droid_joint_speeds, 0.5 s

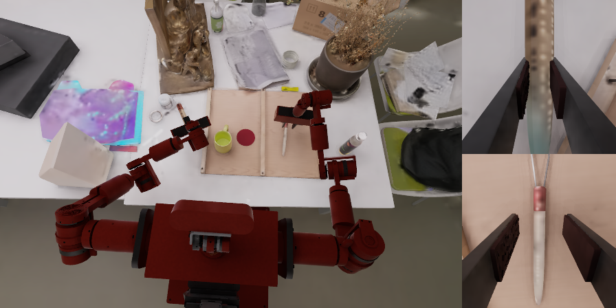R joints 159 -85 -109 -49 20 107 17, 543 -284 58, 14 -1 -99, -8 -100 0, 40. L joints -125 -102 151 -81 -1 108 -87, 495 178 46, 35 20 -91, 47 -88 -1, 16. Camera -2 -32 1166, 33 1 -94, 6 -100 1

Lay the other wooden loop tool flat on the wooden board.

[0.00, 0.00, 0.00, 0.00, 0.00, 0.00, 0.00, 0.58, -0.03, -0.03, -0.02, -0.02, 0.01, 0.07, 0.01, 1.00]
